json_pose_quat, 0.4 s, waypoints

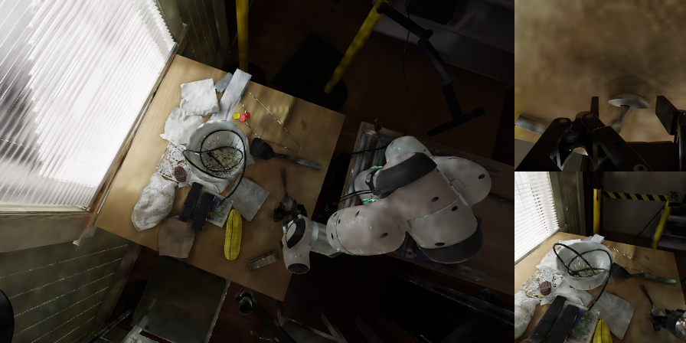R 320 190 21, 17 -62 -77, 88 45 -16, 57. Camera 453 272 1101, 4 -16 -99, -95 -31 1
{"arm": {"position": [0.320, 0.190, 0.021], "rotation": [0.244, 0.469, 0.815, -0.238], "gripper": 0.057}}

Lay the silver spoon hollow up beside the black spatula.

{"arm": {"position": [0.313, 0.215, 0.109], "rotation": [0.217, 0.473, 0.828, -0.209], "gripper": 0.070}}
